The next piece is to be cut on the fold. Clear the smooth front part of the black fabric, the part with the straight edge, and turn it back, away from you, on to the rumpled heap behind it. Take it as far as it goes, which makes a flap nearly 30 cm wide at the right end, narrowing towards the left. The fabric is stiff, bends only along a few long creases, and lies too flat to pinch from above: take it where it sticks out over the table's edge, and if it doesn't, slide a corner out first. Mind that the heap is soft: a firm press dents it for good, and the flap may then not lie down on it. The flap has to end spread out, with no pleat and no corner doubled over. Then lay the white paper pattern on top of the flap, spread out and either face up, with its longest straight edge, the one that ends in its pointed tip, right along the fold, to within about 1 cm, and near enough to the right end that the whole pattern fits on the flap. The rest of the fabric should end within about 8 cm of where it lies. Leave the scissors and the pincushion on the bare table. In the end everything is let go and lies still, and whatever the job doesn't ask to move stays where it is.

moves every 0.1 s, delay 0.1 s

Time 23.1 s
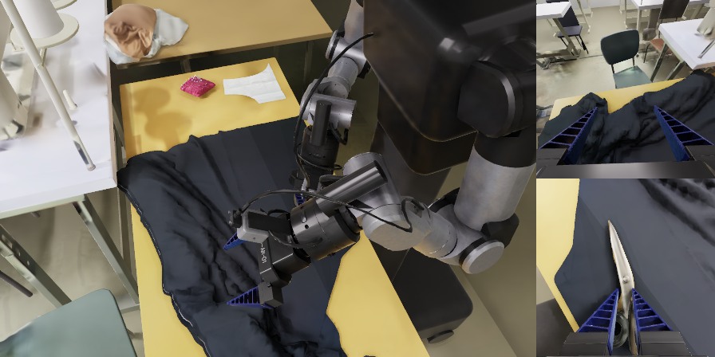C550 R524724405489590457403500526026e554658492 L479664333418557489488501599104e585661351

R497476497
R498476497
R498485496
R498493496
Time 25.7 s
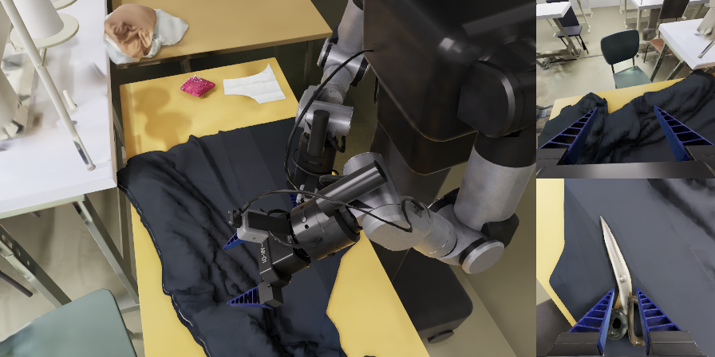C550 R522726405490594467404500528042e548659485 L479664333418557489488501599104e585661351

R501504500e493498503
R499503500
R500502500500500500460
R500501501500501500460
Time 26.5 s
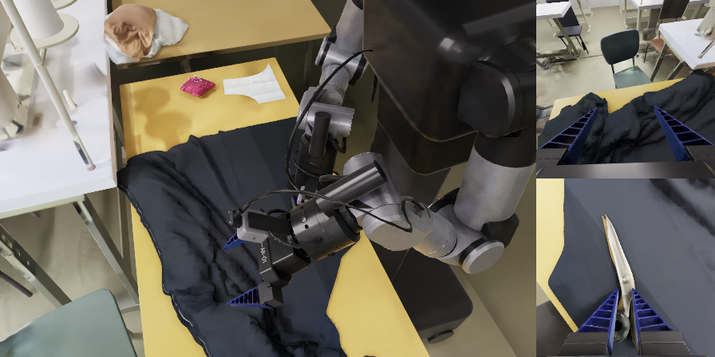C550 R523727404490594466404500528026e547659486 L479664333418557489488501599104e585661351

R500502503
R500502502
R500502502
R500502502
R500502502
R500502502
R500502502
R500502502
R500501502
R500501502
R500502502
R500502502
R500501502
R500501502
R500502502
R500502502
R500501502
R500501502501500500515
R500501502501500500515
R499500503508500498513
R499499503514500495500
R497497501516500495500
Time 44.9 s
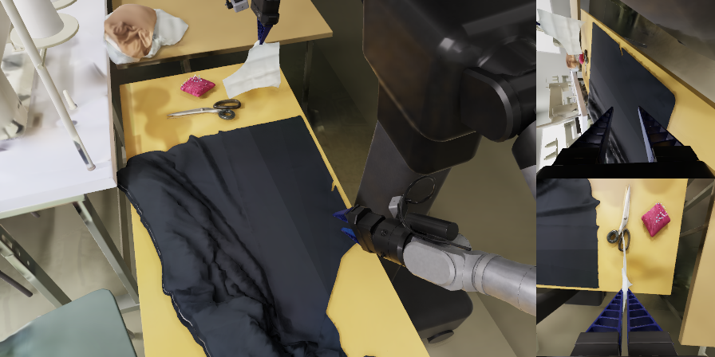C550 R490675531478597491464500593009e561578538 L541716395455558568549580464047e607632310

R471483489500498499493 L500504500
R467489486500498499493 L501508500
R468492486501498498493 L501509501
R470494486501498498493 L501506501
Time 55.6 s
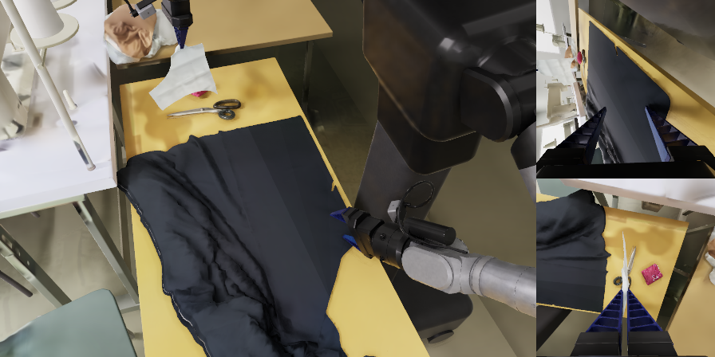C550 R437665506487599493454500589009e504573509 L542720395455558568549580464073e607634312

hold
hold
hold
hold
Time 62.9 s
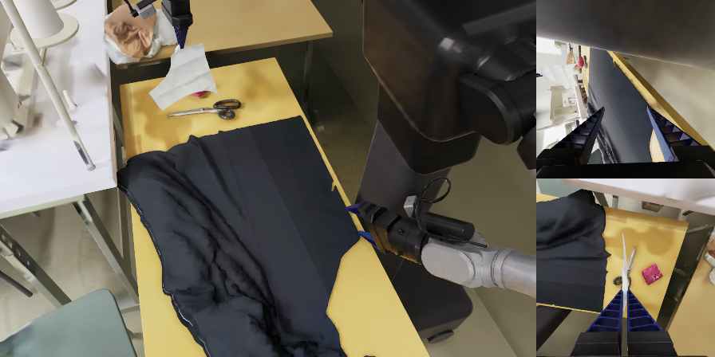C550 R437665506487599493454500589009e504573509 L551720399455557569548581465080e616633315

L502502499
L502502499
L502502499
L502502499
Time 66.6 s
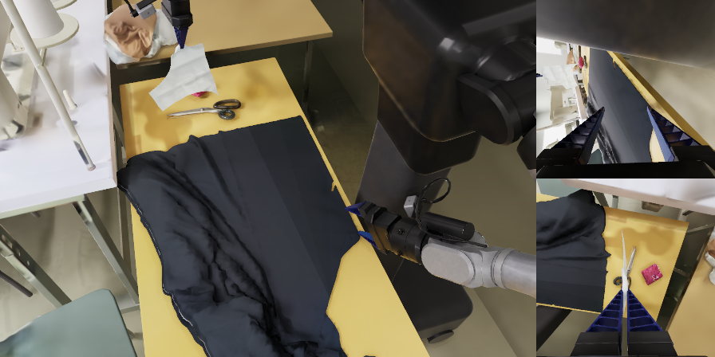C550 R437665506487599493454500589009e504573509 L551720399455557569548580465080e615633315

L485501495500500499481
L479499494500501501489
L481496498
L485498499
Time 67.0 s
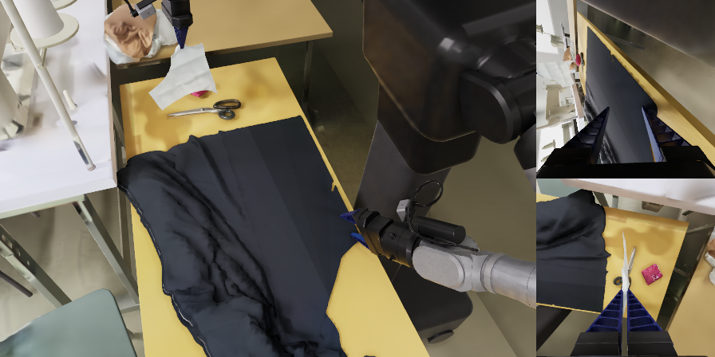C550 R437665506487599493454500589009e504573509 L547721396456559568549579464061e611633313

L490497501
L491497501
L491497500
L491498500
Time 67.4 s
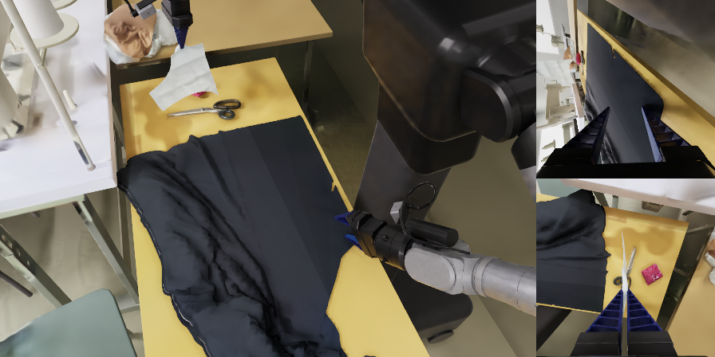C550 R437665506487599493454500589009e504573509 L543721395456558568549580464061e608634312

L492498500
L492498500
L492499499
L494499500
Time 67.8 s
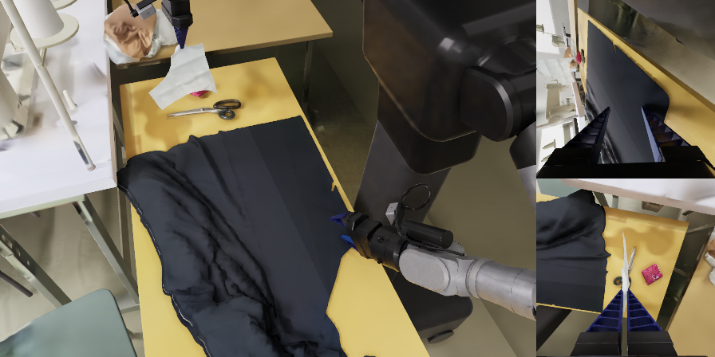C550 R437665506487599493454500589009e504573509 L541722395456558568549580464060e605634311

L496499500
L497499500
L498499500500499500519
L498499500500499500519
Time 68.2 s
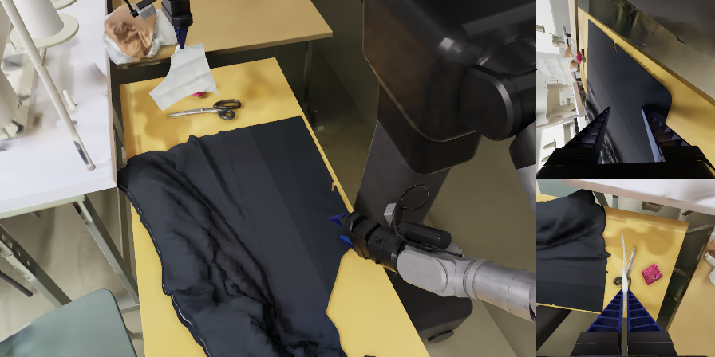C550 R437665506487599493454500589009e504573509 L540721395455557569548580464063e604634311

L499500500500500500513
L501503498499500499505
L501504498
L502504497e504501502
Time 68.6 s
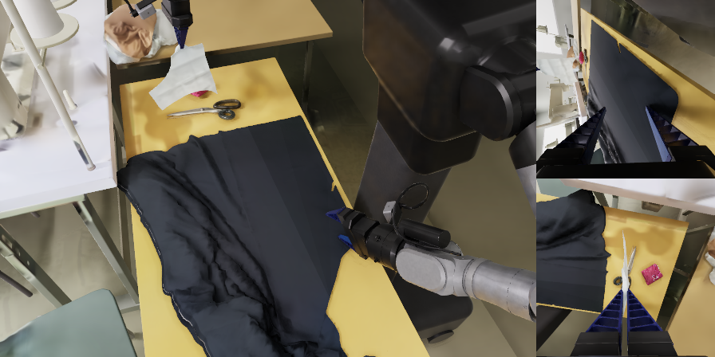C550 R437665506487599493454500589009e504573509 L539720395455556569548581465075e604634311

L502504497e504501502
L502504497
L502504497
L502504497
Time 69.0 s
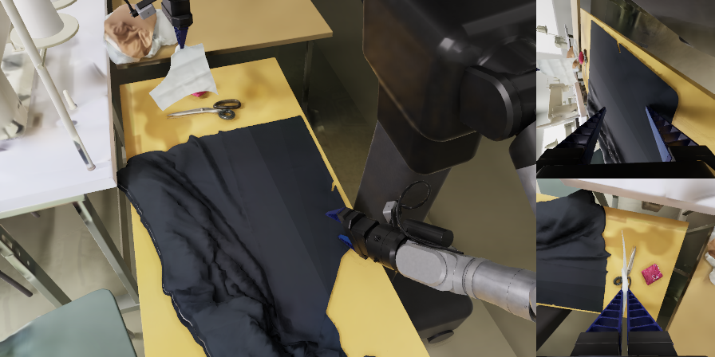C550 R437665506487599493454500589009e504573509 L539720396455557569548581465075e604634311

L502504497
L502504497
L502504497
L502504497
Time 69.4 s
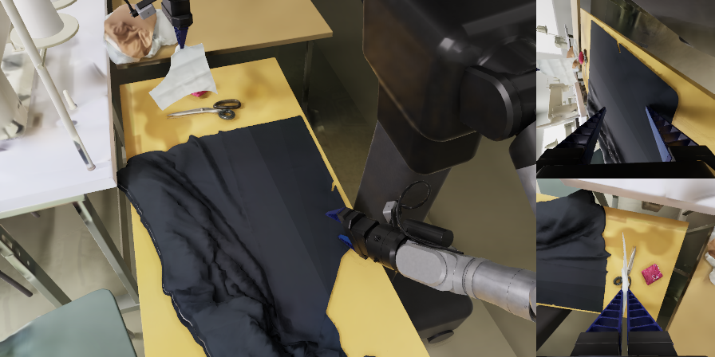C550 R437665506487599493454500589009e504573509 L539720396455557569548581465075e604634311

L502504497
L502504497
L502504497
L502504497
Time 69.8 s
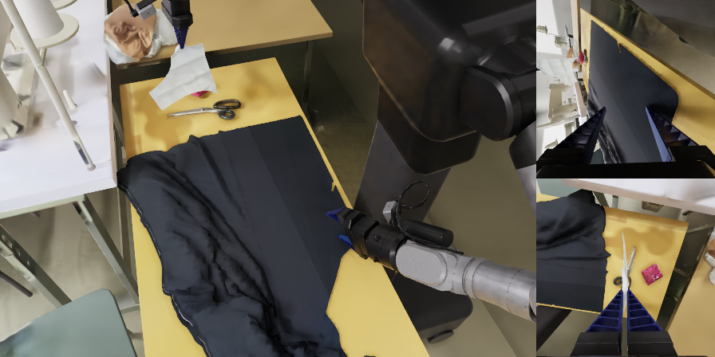C550 R437665506487599493454500589009e504573509 L539720396455557569548581465075e604634311

L502504497
L502504497
L502504497
L502504497
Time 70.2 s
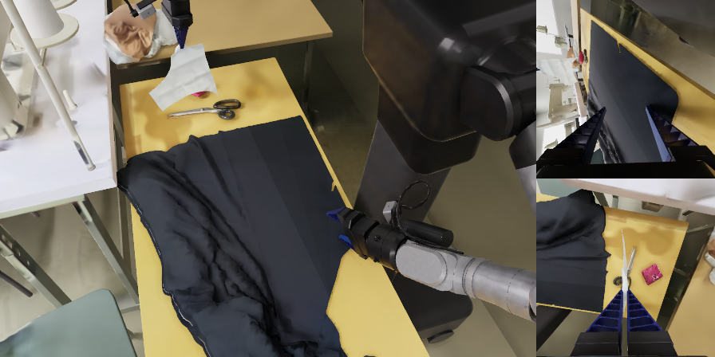C550 R437665506487599493454500589009e504573509 L539720396455557569548581465075e604634311

L502504497
L502504497
L502504497
L502504497
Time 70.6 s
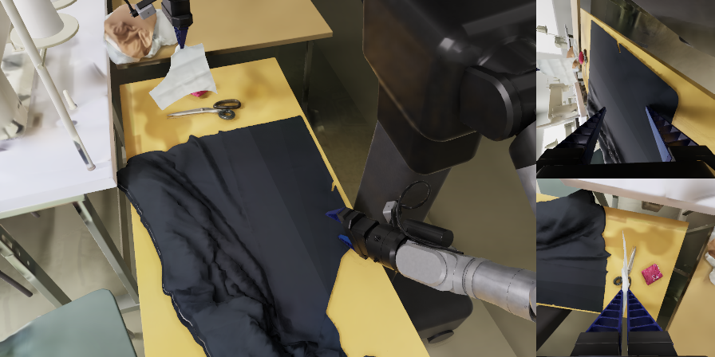C550 R437665506487599493454500589009e504573509 L539720396455557569548581465075e604634311

L502504497
L502504497
L502504497
L502504497
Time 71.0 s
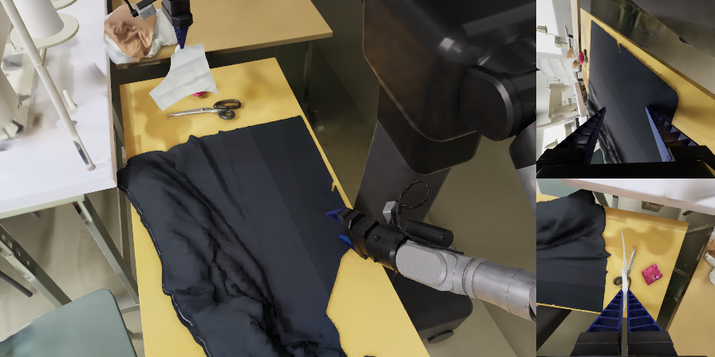C550 R437665506487599493454500589009e504573509 L539720396455557569548581465075e604634311

L502504497
L502504497
L502504497
L502504497
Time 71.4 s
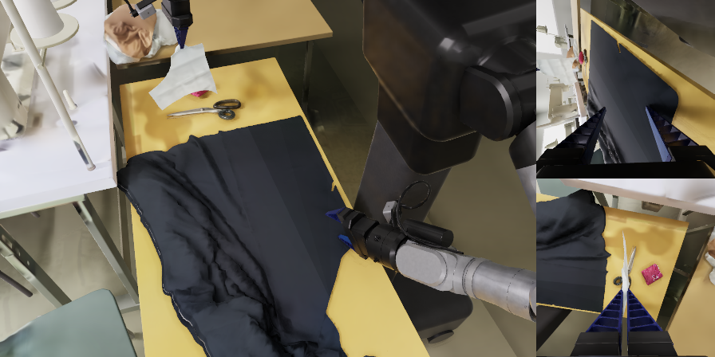C550 R437665506487599493454500589009e504573509 L539720396455557569548581465075e604634311

L502504497
L502504497
L502504497
L502504497
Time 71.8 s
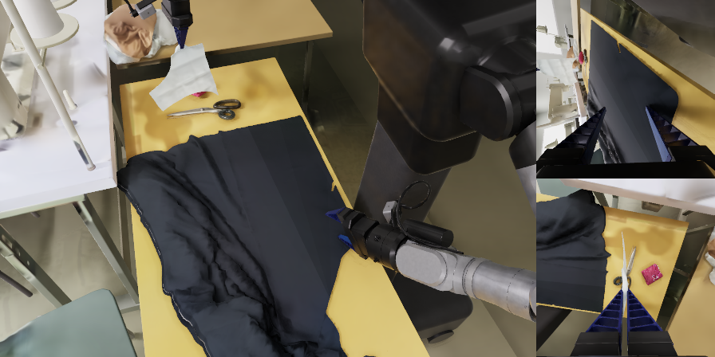C550 R437665506487599493454500589009e504573509 L539720396455557569548581465075e605634311

L502504497
L502504497
L502504497
L502504497
L502504497
L502504497
L502504497
L502504497
L502504497
L502504497
L502504497
L502504497
L502504497
L502504497
L502504497
L502504497
L507504499
L512504500
L517504501
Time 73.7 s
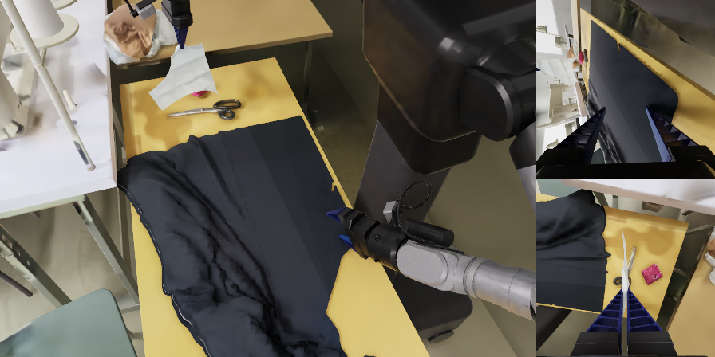C550 R437665506487599493454500589009e504573509 L539720396455556569547581465075e606634312

L519504502
L518504502
L500500500500500500500
L500500500
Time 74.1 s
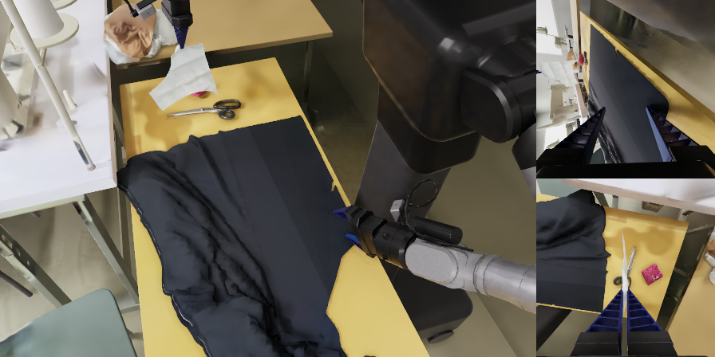C550 R437665506487599493454500589009e504573509 L544720397455557569547581465076e609634313

L493500497
L491500496
L492500496
L496501497
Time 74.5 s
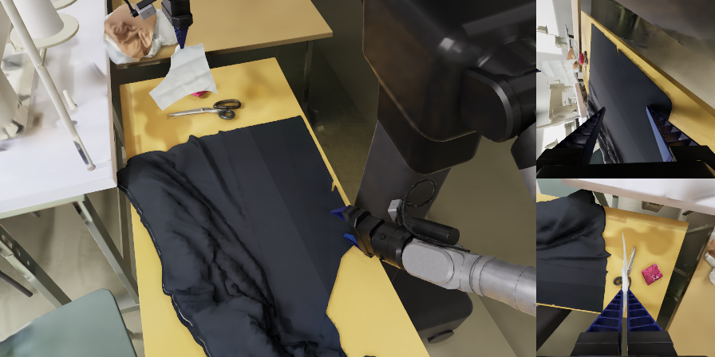C550 R437665506487599493454500589009e504573509 L541720396455556569548581465077e607634312

L499501498
L499501498
L499501498
L499500498
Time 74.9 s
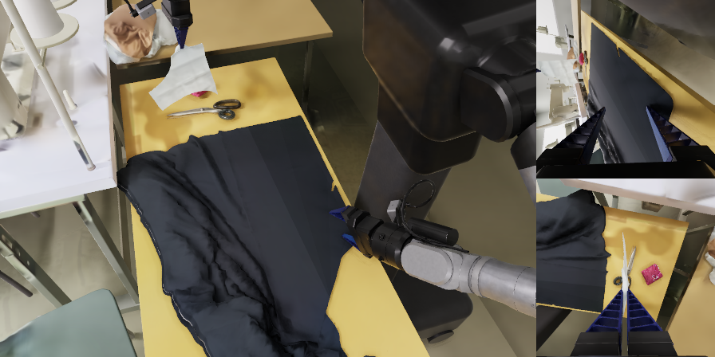C550 R437665506487599493454500589009e504573509 L541720396455556569547581465077e607634312

L499500498
L499501498
L499500498
L499500498
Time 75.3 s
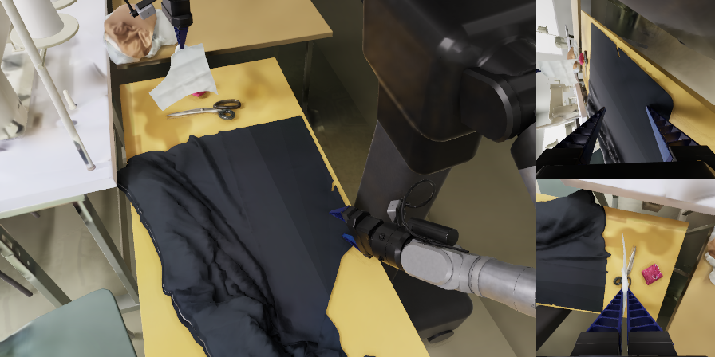C550 R437665506487599493454500589009e504573509 L541720396455556569547581465077e607634312

L499500498
L499500498
L499500498
L499500498
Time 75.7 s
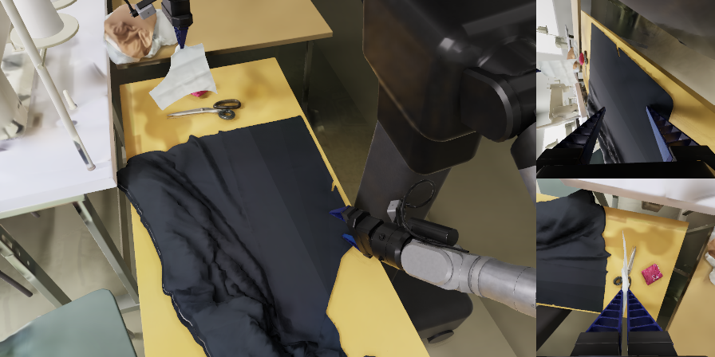C550 R437665506487599493454500589009e504573509 L541720396455556569547581465077e607634312

L499500498
L499500498
L499500498
L499500498
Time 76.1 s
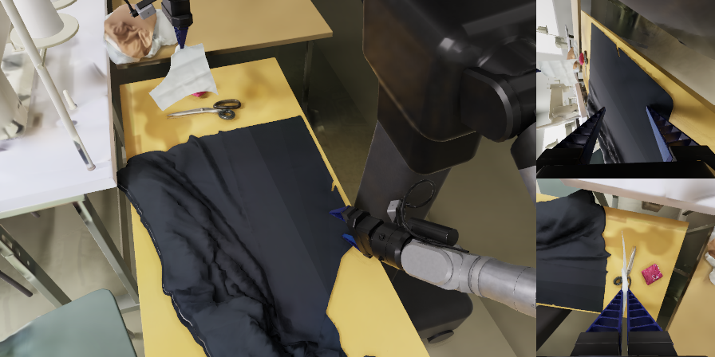C550 R437665506487599493454500589009e504573509 L541720396455556569547581465077e607634312

L499500498
L499500498
L499500498
L499500498
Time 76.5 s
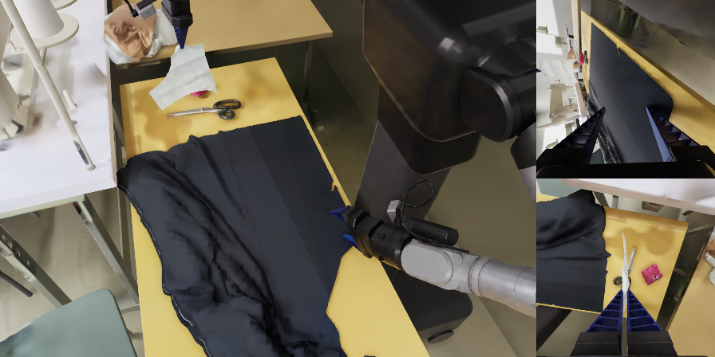C550 R437665506487599493454500589009e504573509 L541720396455556569547581465077e607634312

L499500498
L499500498
L499500498
L499500498
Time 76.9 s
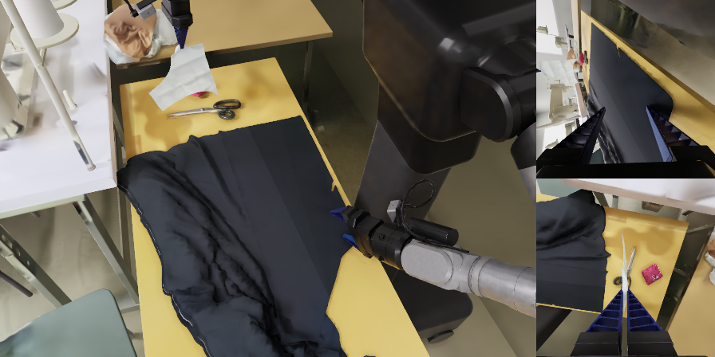C550 R437665506487599493454500589009e504573509 L541720396455556569547581465077e607634312

L499500498
L499500498
L499500498
L499500498
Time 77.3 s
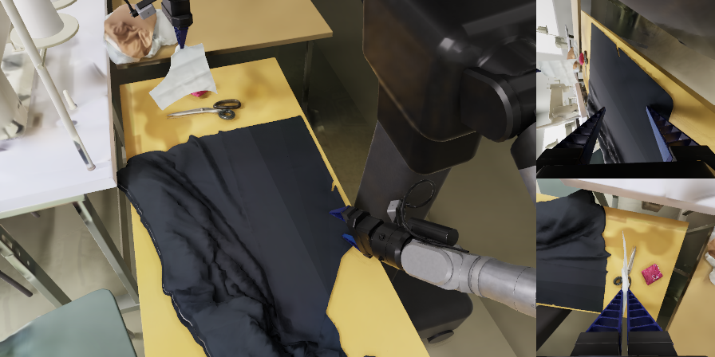C550 R437665506487599493454500589009e504573509 L541720396455556569547581465077e607634312

L499500498
L499500498
L499500498
L499500498
L499500498
L499500498
L499500498
L499500498
L499500498
L499500498
L499500498
L499500498
L499500498
L499500498
L499500498
L499500498
L499500498
L499500498
L499500498
L499500498
L499500498
L499500498
L499500498
L499500498
L499500498
L499500498
L499500498
L499500498
L499500498
L499500498
L499500498
L499500498
L499500498
L499500498
L499500498
L499501498
L499500498
L499500498
L499500498
L499500498
L499500498
L499500498
L499500498
L499500498
L499500498
L499500498
L499500498
L499500498
L499500498
L499500498
L499500498
L499500498
L499500498
L499500498
L499500498
L499500498
L499500498
L499500498
L499500498
L499500498
L499500498
L499500498
L499500498
L499500498
L499500498
L499500498
L499500498
L499500498
L499501498
L499500498
L499500498
L499500498
L499500498
L499500498
L499500498
L499500498
L499500498
L499500498
L499500498
L499500498
L499500498
L499500498
L499500498
L499500498
L499500498
L499500498
L499500498
L499500498
L499500498
L499500498
L499500498
L499500498
L499500498
L499500498
L499500498
L499500498
L499500498
L499500498
L499500498
L499500498
L499500498
L499500498
L499500498
L499500498
L499500498
L499500498
L499500498
L499500498
L499500498
L499500498
L499500498
L499500498
L499500498
L499500498
L499500498
L499500498
L499500498
L499500498
L499500498
L499500498
L499500498
L499501498
L499500498
L499500498
L499500498
L499500498
L499500498
L499500498
L499500498
L496495497499495495480
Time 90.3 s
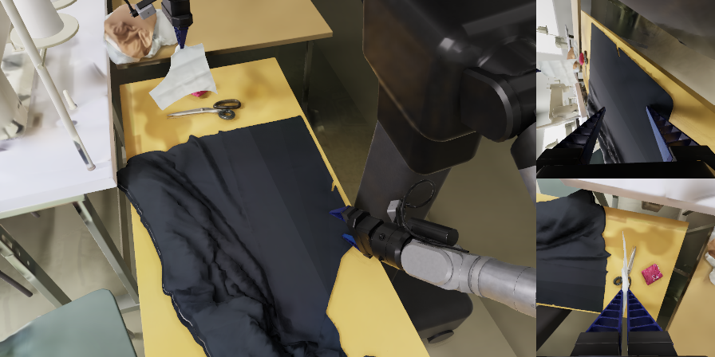C550 R437665506487599493454500589009e504573509 L541720396455556569547581465077e607634311

L494490495499489490480
L492487501500488489480
L492490506501489489490
L491494505502489489489
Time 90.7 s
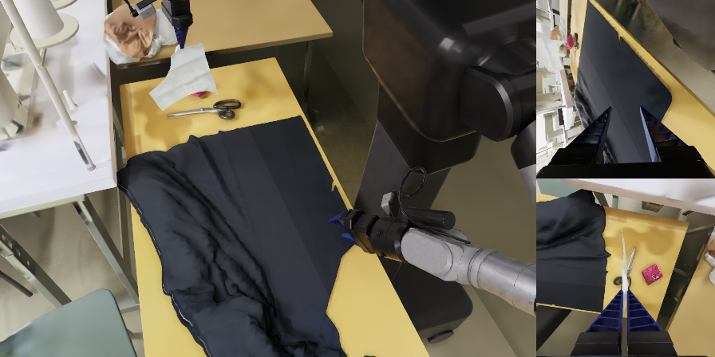C550 R437665506487599493454500589009e504573509 L540719393454566560565571471052e605632310

L491495505502488489493
L490495506501488489490
L490495507502488489493
L490496506502488489490
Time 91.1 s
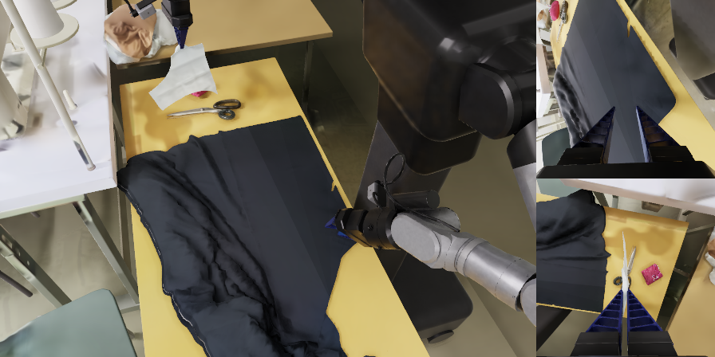C550 R437665506487599493454500589009e504573509 L537721392458576550583555487037e600635311

L490496505501488489493
L488495505501488489490
L487495506502488489494
L487496505502488489491
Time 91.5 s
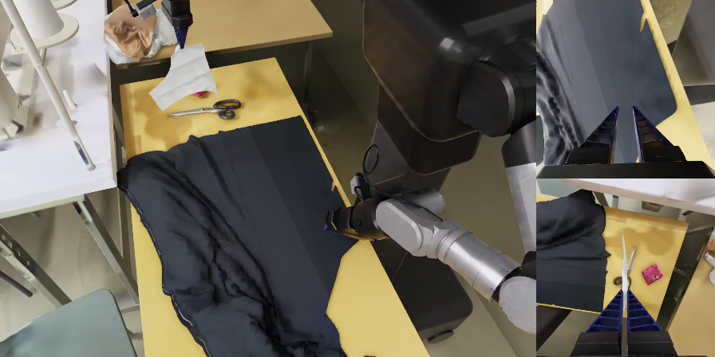C550 R437665506487599493454500589009e504573509 L536722392464583542592539501027e595639313

L488496505501488490493
L488497504501488490490
L488498504501487489493
L487498502500487489492
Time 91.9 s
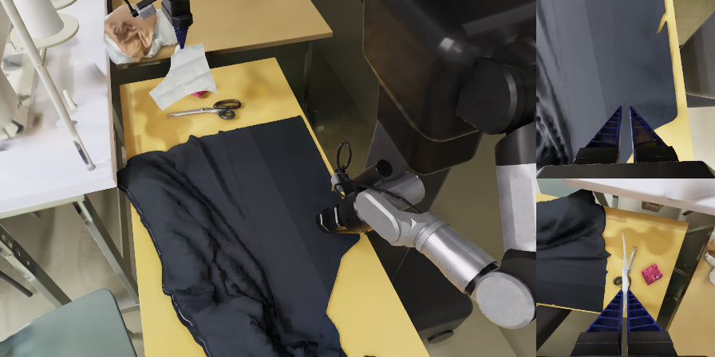C550 R437665506487599493454500589009e504573509 L533723392473589536596522519015e589644317

L487497504501488489495
L487499503501488489495
L487501503501487490500
L490504503501492494495
